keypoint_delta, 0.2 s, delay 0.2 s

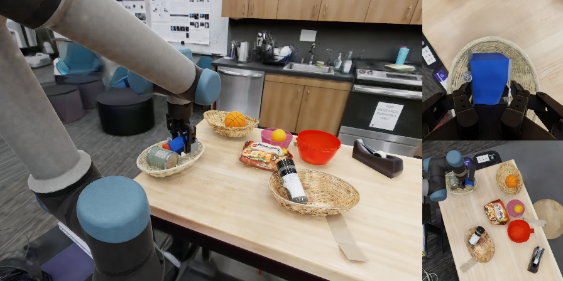R -92 398 697, -2 100 2, 63 3 -78, 62. Camera 467, 1 48 88, 100 -2 0

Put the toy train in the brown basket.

R502467502525501468474499531
